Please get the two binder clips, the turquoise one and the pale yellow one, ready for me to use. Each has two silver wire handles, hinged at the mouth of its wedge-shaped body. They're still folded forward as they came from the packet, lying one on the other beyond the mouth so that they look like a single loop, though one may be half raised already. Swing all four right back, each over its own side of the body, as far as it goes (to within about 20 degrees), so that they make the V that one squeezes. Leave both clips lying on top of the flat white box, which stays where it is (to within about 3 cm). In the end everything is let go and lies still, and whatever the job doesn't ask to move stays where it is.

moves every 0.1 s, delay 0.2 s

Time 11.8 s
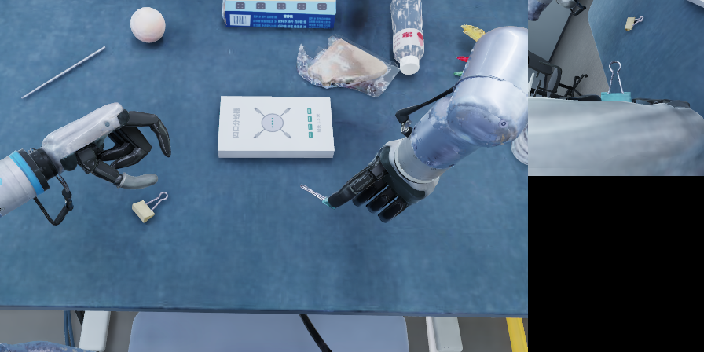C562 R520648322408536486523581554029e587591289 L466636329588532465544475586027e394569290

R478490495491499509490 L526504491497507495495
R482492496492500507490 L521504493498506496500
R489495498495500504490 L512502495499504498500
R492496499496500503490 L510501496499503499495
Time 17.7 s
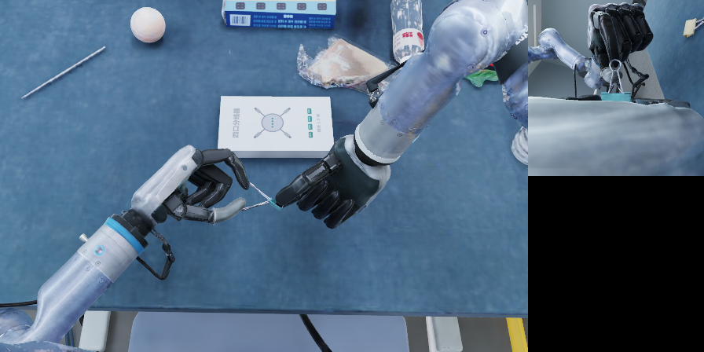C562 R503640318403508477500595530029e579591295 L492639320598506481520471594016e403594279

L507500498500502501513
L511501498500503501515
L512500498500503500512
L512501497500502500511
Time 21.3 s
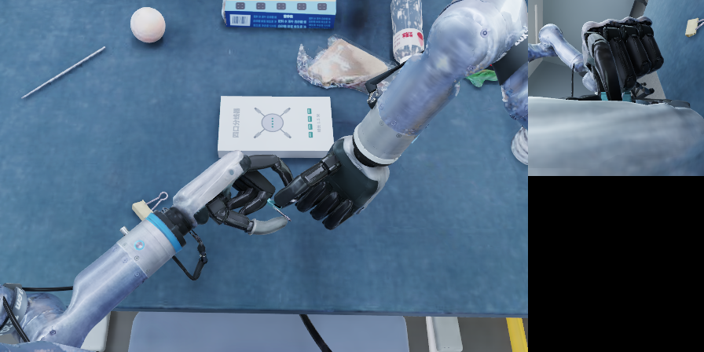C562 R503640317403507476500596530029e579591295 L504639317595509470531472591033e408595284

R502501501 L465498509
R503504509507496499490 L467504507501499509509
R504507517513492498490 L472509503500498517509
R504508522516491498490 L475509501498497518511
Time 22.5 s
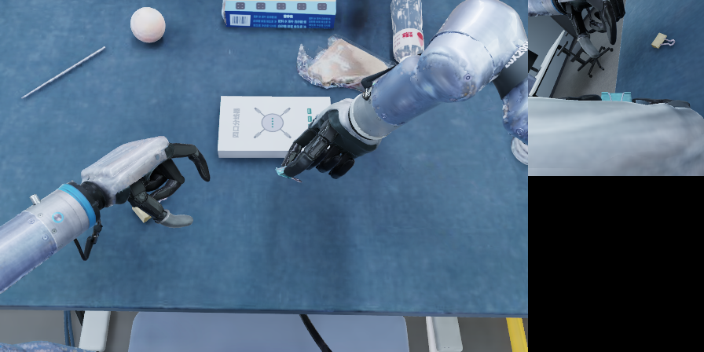C562 R506647334414529458491572569029e582591293 L474646323578559478534490594055e391569285

R503509520516491499490 L475508503498496517509
R502508520516491499490 L475510504498496518511
R504509520516491498490 L476512503498495518509
R503509520516491499490 L476516503499495518512
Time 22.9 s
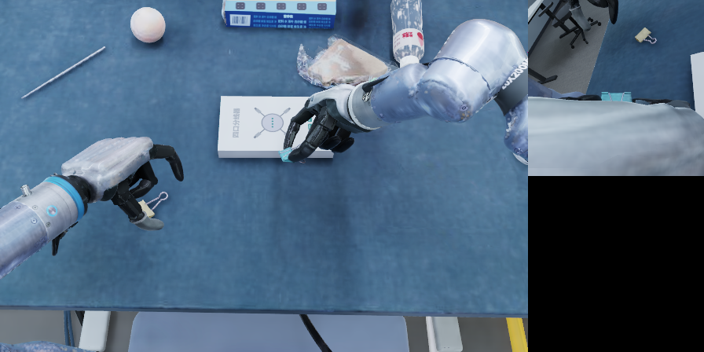C562 R508651344422544455481552583029e583593291 L462650324558579481530501595067e392564288

R503509520515491499490 L477519502498496517509
R503509520515491499490 L477522501498496517511
R503508520516491499490 L477522501499496518509
R503509519516491499490 L486514500499497510506
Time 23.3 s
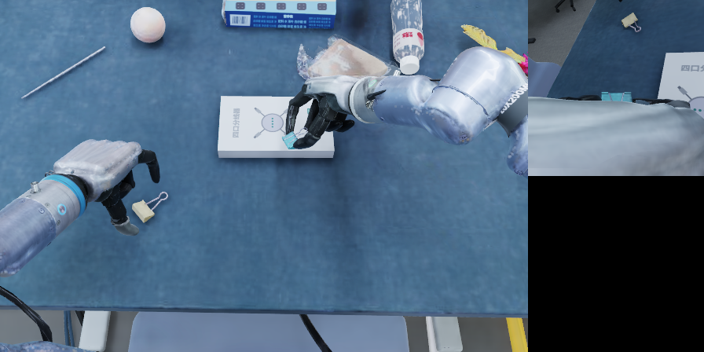C562 R509654351429555455471535589029e585595288 L454657326539590482525508596076e396565293

R503509519515491499490 L496504500
R502509519515491499490e502499500 L498500501
R502508520516491498490
R503509517514492498490
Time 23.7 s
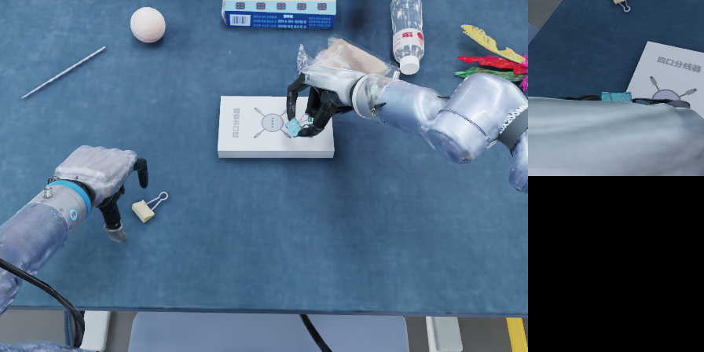C562 R511658360436566460460516590029e585596285 L450661326528594482521512597080e399569296

R501510513511493499490 L498500500
R499507506506496500490
R498507502
R498509500
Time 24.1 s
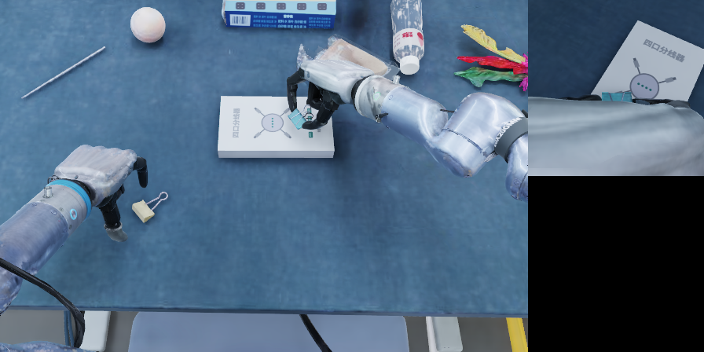C562 R512662366442574466451501587029e584597286 L450661326528594483521512597080e399569296

R500510500
R499508500
R499507500
R498507499
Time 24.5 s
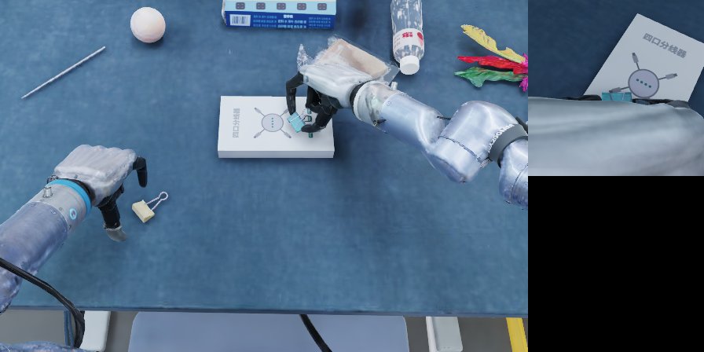C562 R512665366442574467451500587029e583598286 L449661326528594483521511597080e399569296

R498507499
R499506499
R499503500
hold
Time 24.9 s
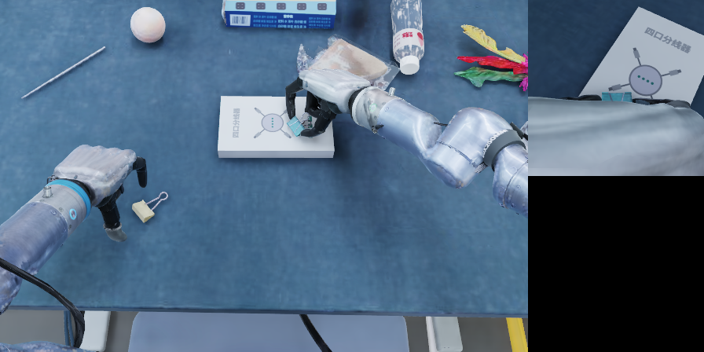C562 R512668366442574467451500587029e581599286 L449661326528594483521512597080e399569296

hold
hold
hold
R499499500500500500524
R500499500500500500524
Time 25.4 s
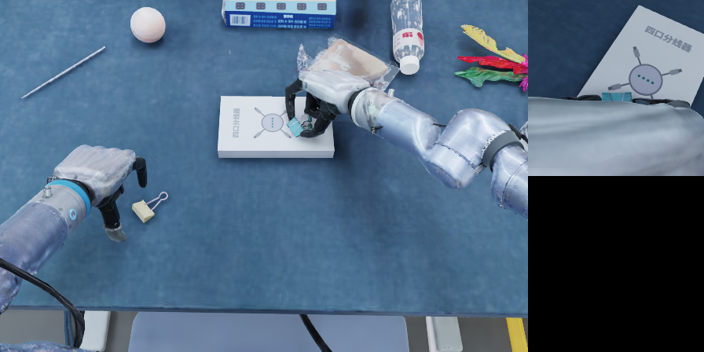C562 R512669366442574467450500587029e581599286 L449661326528594483521512597080e399569296

R500498500500500500514
R500497500500500500505
R501487500
R503479501
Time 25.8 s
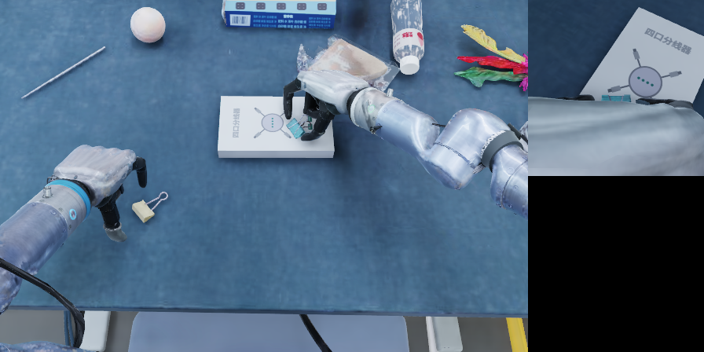C562 R511668366442574467450500587042e581598286 L449661326528594483521512597080e399569296

R506467499500500501500
R510460496499499501500
R522465486498495504496
R531475477496492508500
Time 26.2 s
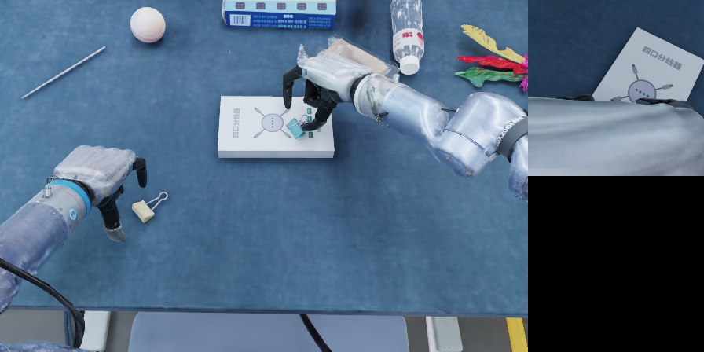C562 R511658365441573466449499586043e587593286 L449661326528594483521512597080e399569296

R537478474495492509500
R535475475497491509500
R530477477498492508495
R528481479498493506495e511476494
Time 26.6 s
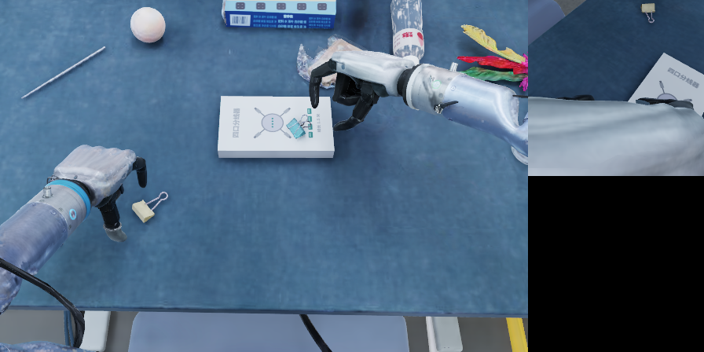C562 R522646356437564455440497580043e600574288 L449661326528594483521512597080e399569296

R522484482498493505500
R527483479498492506500
R530478475497491508500
R533476473496491509493
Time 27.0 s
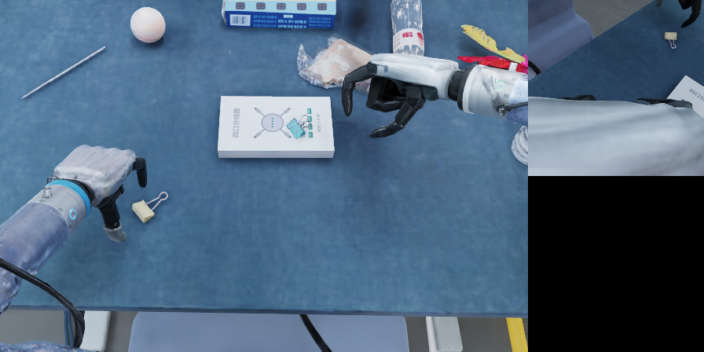C562 R532638347436555447433493574040e604563287 L449661326528594483521512597080e399569296

R533476472496491509493
R520487482498494505500
R507496494
R499499499
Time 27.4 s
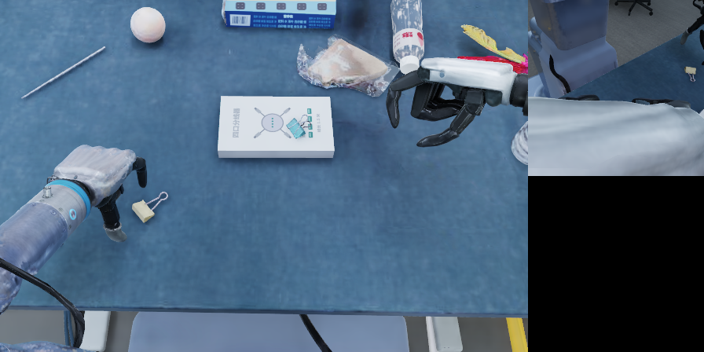C562 R544629337437544437426488566032e605560286 L449661326528594483521512597080e399569296

hold
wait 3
L501510504
L502519507
L504515505
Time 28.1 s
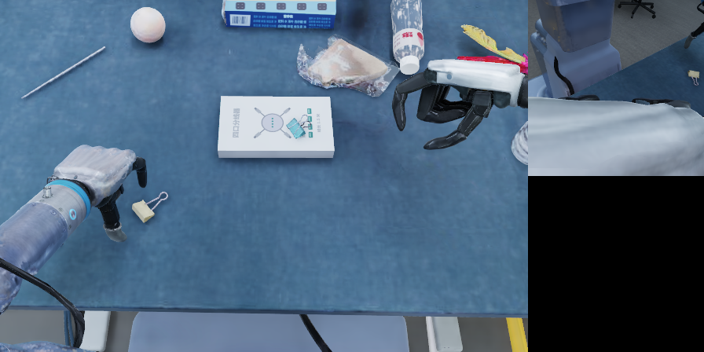C562 R545629336437543436425488565032e605560285 L449662327528594483521512597080e399569296

L505512504
L504512505
L504511504
L504508504
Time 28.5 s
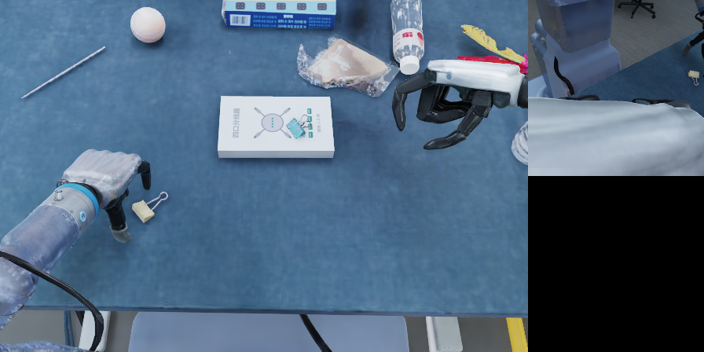C562 R545629336437543436425488565032e605560285 L449668328528594483520512597080e401573296

L504507504
L504506503
L504505501
L503504501
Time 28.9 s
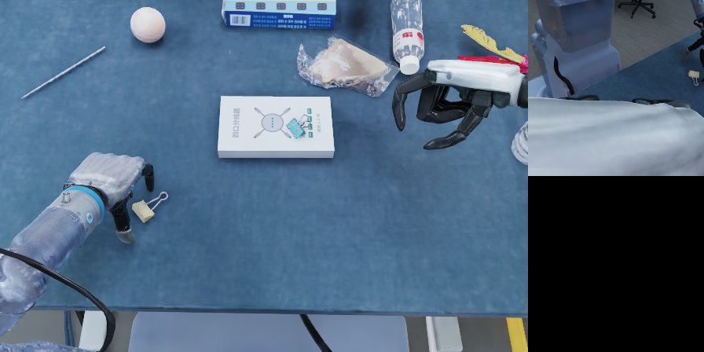C562 R545629336437543436425488565032e605560285 L450672330528594483520512597080e402575296

L502504501
L501504500
L501504499
L501504499
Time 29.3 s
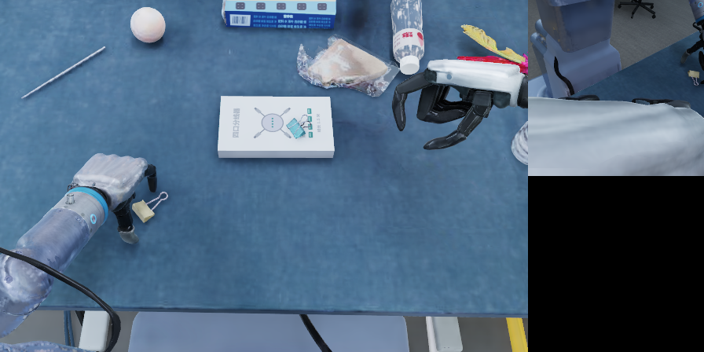C562 R545629336437543436425488565032e605560285 L450673330528594483520511597080e403577296

L502504499
L502504499
L501503499
L501503499
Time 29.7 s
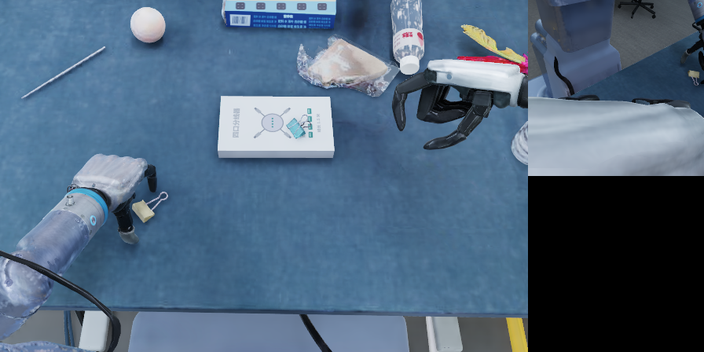C562 R545629336437543436425488565032e605560285 L450673330528595484520511597080e403577296

L501504499
L501504499
L501503499
L501503499
L501503499
L501504499
L501504499
L501503499
L507502495
L513501491
L517500486
L519500483
L508490491
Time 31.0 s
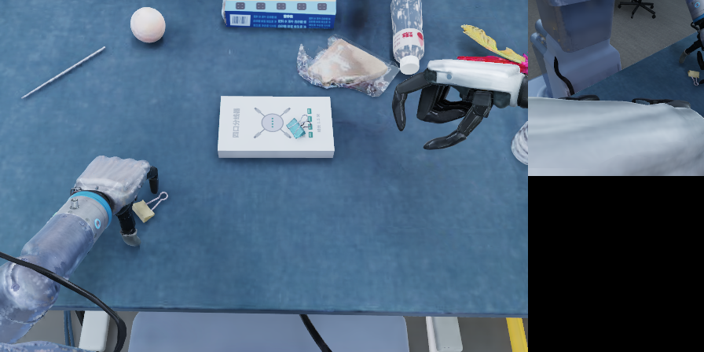C562 R545629336437543436425488565032e605560285 L452673328527595484520511597081e404579296

L498480501
L493483508502495496495
L494491507503490491495
L492496504504488490490
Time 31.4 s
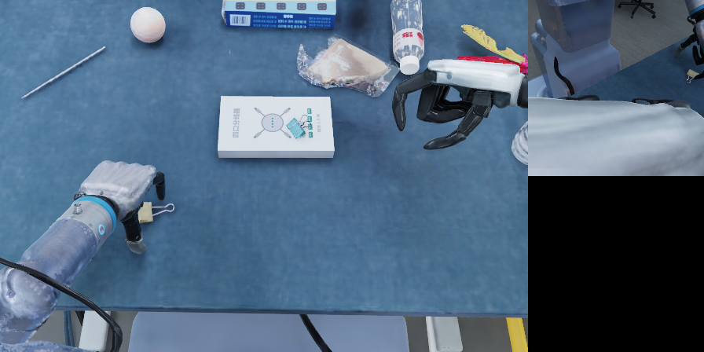C562 R545629336437543436425488565032e605560285 L454669326530594483520511597081e403578295

L490497506504488490491
L491497506504487489488
L490497505504487488492
L491497505504489489488
